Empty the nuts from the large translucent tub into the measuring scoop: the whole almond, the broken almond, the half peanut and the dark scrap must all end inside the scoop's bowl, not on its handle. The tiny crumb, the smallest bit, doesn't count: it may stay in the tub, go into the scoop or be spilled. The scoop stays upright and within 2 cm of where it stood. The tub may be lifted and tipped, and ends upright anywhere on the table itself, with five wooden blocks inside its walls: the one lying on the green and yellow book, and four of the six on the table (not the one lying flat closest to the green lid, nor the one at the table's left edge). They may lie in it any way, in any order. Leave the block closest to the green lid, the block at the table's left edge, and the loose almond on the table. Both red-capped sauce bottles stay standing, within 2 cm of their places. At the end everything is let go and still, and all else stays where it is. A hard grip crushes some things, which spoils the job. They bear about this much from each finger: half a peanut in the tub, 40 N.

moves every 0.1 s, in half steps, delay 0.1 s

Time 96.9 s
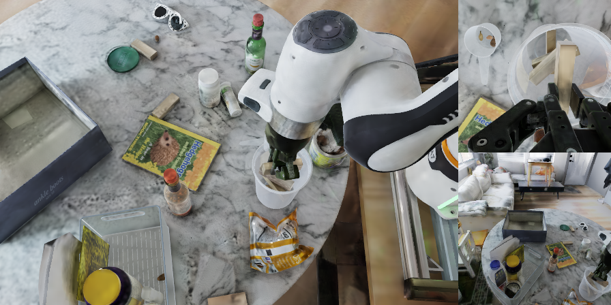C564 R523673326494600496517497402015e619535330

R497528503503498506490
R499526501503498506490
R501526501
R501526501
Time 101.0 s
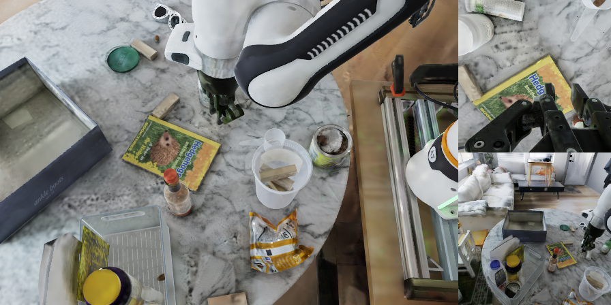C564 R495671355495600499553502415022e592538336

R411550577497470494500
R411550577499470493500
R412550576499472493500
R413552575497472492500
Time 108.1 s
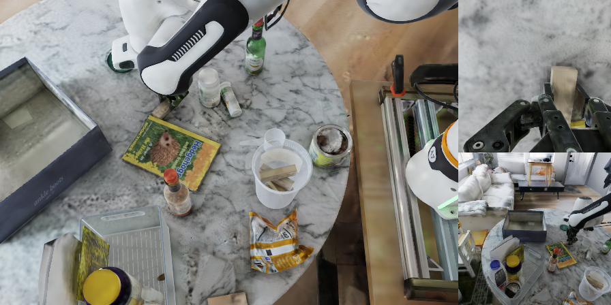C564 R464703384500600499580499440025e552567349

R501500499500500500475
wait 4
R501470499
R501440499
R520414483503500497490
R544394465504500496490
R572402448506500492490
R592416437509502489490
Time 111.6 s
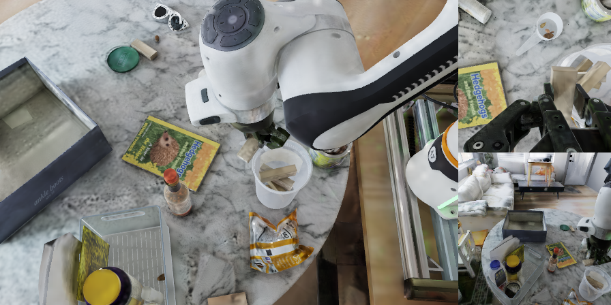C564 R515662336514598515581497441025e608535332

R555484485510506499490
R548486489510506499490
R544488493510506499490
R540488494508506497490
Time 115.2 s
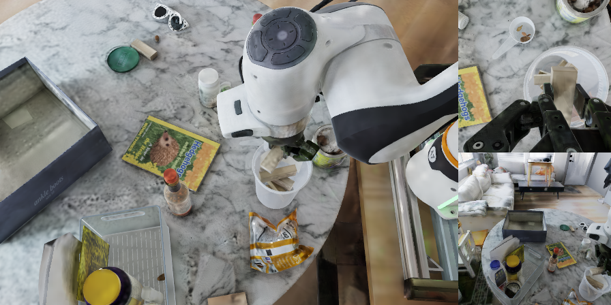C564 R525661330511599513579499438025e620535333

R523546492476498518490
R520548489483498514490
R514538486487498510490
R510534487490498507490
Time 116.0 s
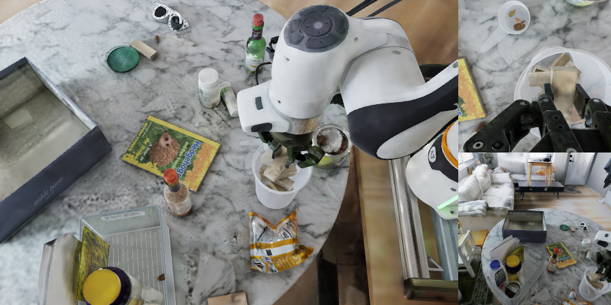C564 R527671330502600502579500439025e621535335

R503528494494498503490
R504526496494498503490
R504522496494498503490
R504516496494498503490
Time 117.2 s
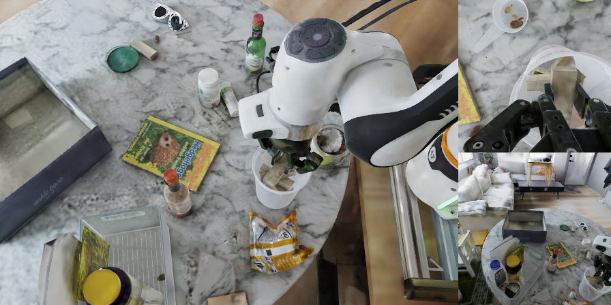C564 R527676329501600500579499439025e616535334

R501496501
R500496500
R500496500
hold
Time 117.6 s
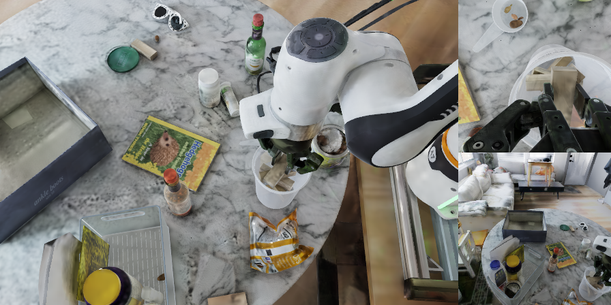C564 R527676329500600500579499439025e616535335

hold
hold
R501498501499500499540
R501496501499500499540
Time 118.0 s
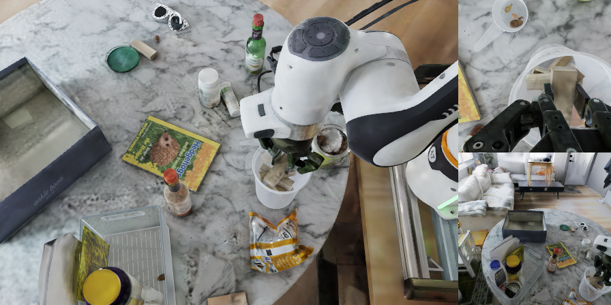C564 R527676329500600499579500439025e617535335

R501468501501500499540
R501440501501500499540
R501406504501500499540
R499378507501500499535
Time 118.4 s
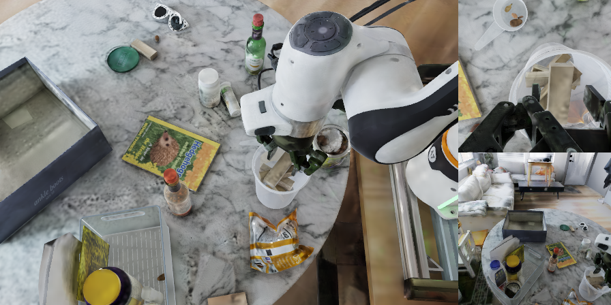C564 R528672329500600499579499439053e621536335

R499366518501500499526
R498362530501500499518
R500380542503500497510
R498396549
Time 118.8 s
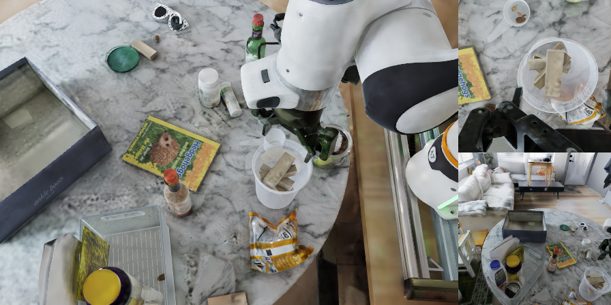C564 R527655330499600498579499439083e635538337

R500434542504500496500
R498464533507500496500
R500486525506498494500
R500496520507498493500
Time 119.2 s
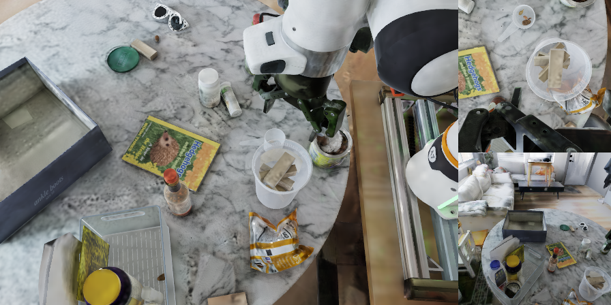C564 R527644333498600496579500439084e642540338

R500496520507500493500
R497496520506500494500
R494496517506500494500
R494498511
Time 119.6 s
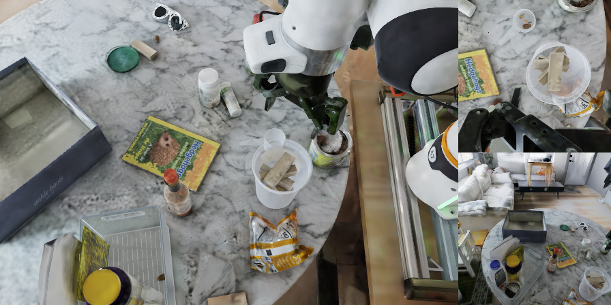C564 R528644334499600498580499440084e642540337

R496500507
R496502501
hold
hold
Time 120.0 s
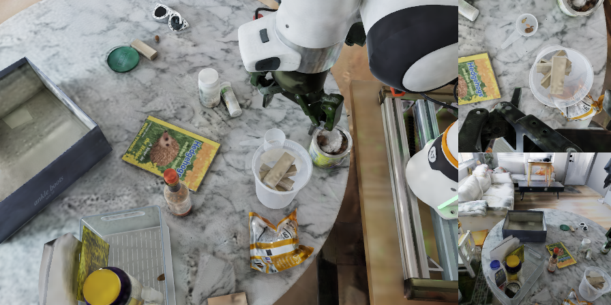C564 R527644336501600499580499440084e640539337

hold
hold
hold
hold
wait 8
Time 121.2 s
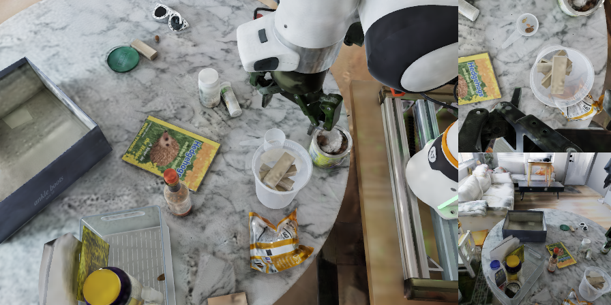C564 R527644335501600500580499440084e640539337

hold
R503502500
R503502500
R503502500
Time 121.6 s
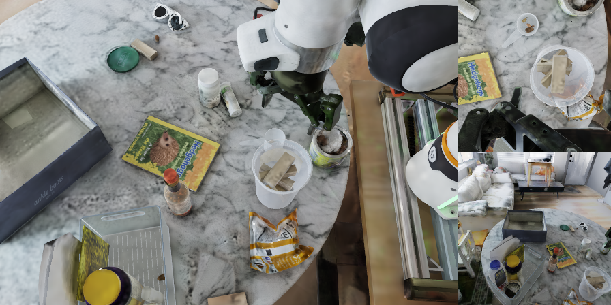C564 R526644335501600500580499440084e640539337

R503502500
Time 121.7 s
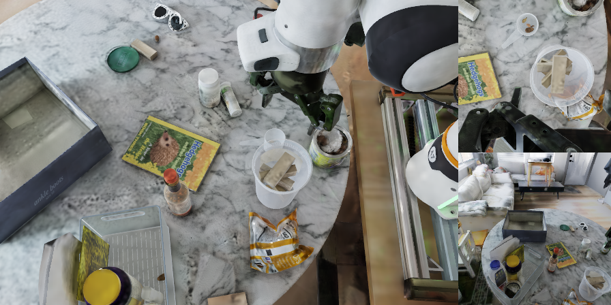C564 R527644335501600500580499440084e640539337

done
